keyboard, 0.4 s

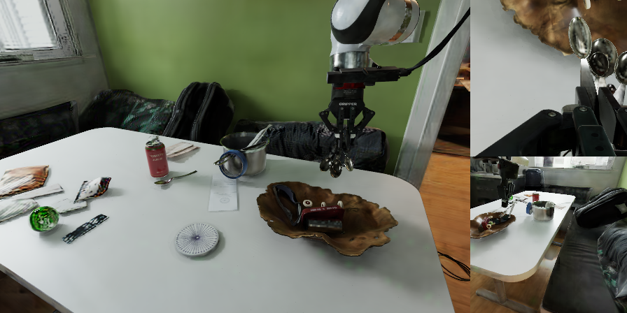R 275 257 596, -1 97 -24, -97 5 22, 13. Camera 430, -2 43 90, 100 4 0

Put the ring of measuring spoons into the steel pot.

> d1 f1 s1 k1 x13
